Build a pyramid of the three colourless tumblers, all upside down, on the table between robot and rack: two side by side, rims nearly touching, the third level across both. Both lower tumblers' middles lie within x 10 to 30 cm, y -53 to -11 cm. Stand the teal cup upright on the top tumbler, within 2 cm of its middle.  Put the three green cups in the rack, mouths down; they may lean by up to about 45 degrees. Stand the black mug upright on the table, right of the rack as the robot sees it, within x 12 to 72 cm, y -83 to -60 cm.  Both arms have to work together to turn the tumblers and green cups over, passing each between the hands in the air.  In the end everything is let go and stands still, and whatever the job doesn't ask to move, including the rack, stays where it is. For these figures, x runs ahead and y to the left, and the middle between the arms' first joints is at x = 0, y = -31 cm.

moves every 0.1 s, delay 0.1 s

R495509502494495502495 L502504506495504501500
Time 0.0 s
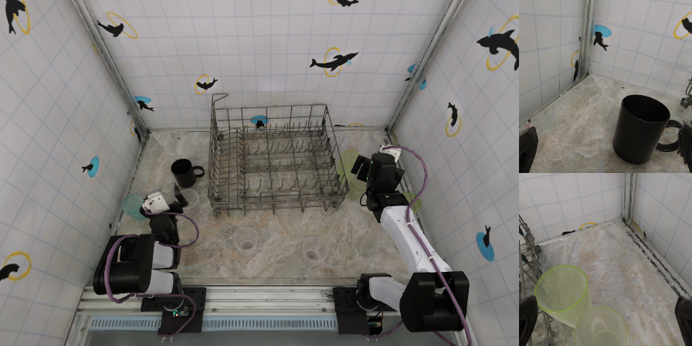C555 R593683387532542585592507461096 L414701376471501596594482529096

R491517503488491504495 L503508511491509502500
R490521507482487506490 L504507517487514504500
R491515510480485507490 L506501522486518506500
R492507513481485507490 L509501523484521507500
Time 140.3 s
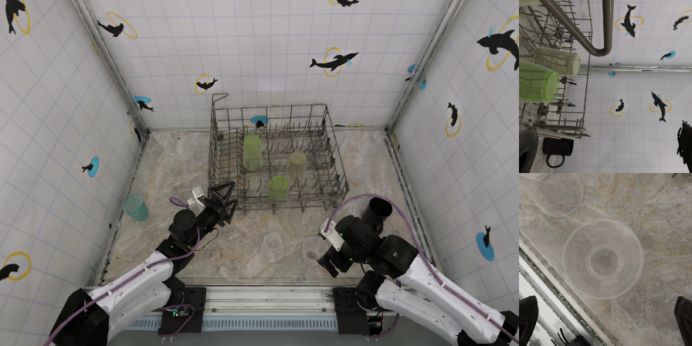C555 R550707321463587533568501574095 L477680362561498579496400501095

R500496498
R499497499
hold
hold
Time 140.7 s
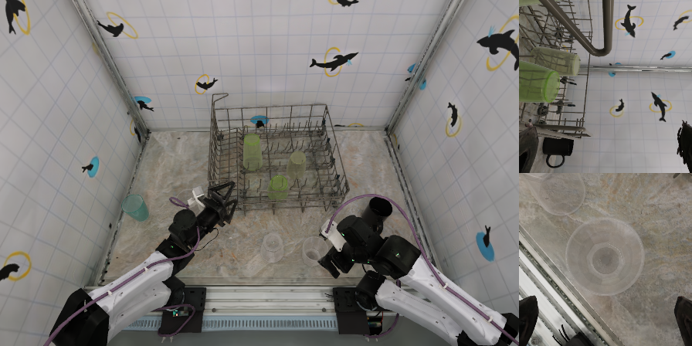C555 R551706321462587533567501574095 L477680362561498579496400501095

hold
R496509504502501502500
R491518507504501504500
R491531507503502504500
R492540506502501503500
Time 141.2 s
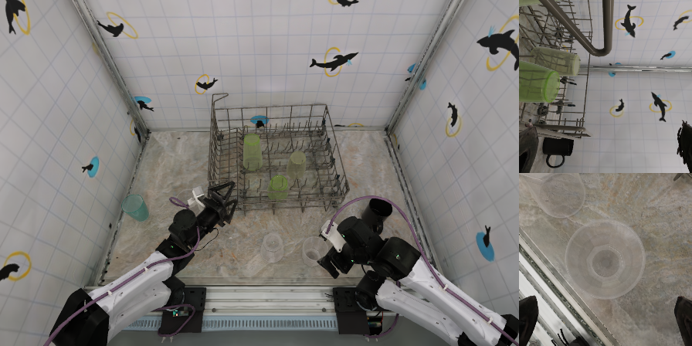C555 R550708321461586534566501575095 L477680362561498579496400501095

R494528506502502503500
R491523509502502502500
R489521511502502502500
R490523509
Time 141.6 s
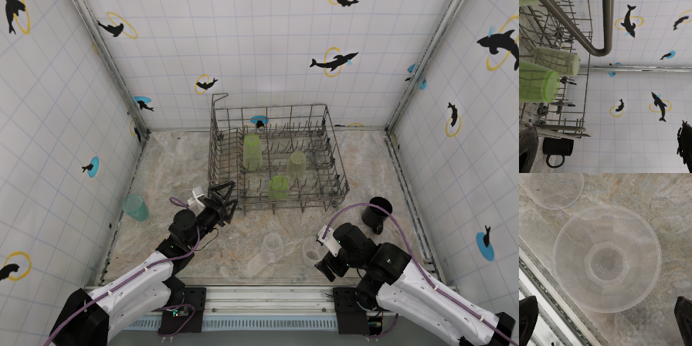C555 R549717322460585534566501575095 L477680362561498579496400501095

R490520511500502500500
R488513513500502500500
R488511514
R491509511
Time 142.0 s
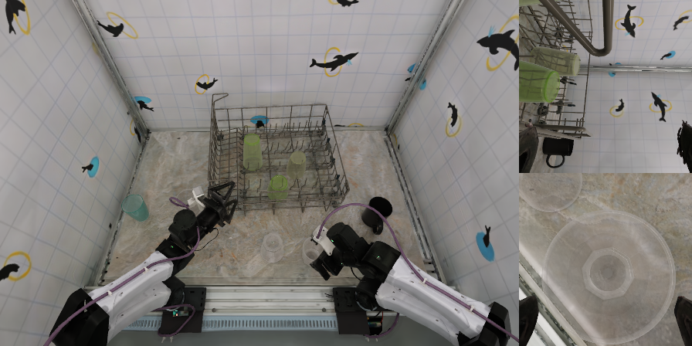C555 R547721324461586532566501575095 L477680362561498579496400501095

R491506510501503501500
R492506509
R492506510500503500500
R491505511
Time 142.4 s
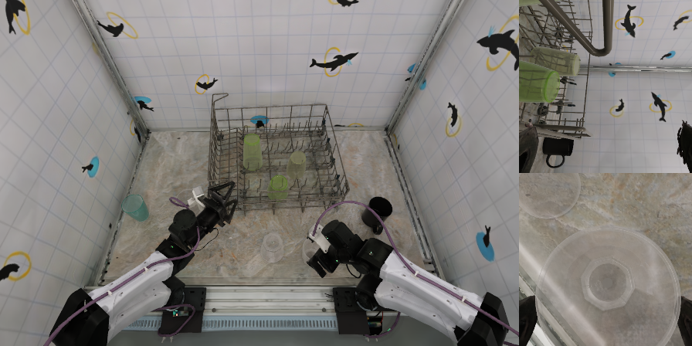C555 R545722326462587532566501575095 L477680362561498579496400501095

R491503511501502500500
R492500509502502501500
R494498508502502502500
R494496508503502502500
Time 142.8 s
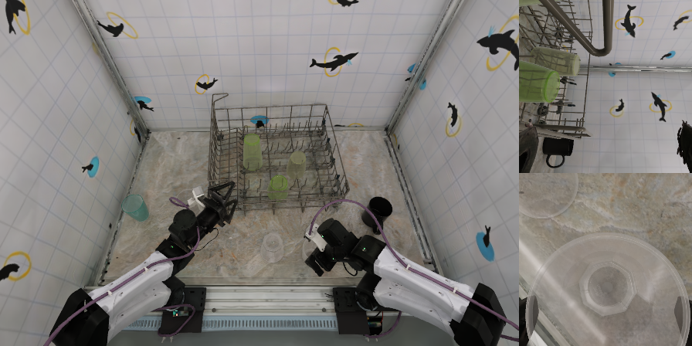C555 R543724327464588530566501575095 L477680362561498579496400501095

R495497507502502502500
R495497507503502502500
R497498505502502502500
R498499503
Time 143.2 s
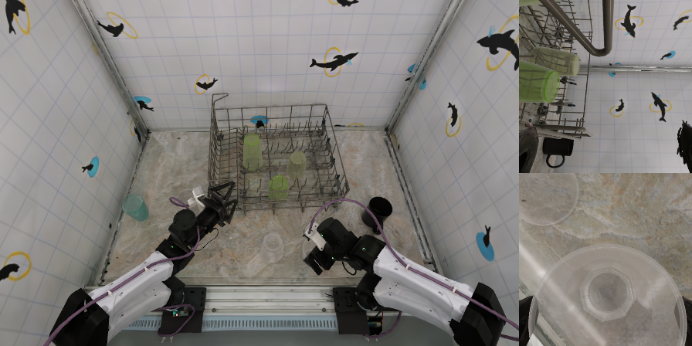C555 R542723328462587532566502575095 L477680362561498579496400501095

hold
hold
hold
R501501500
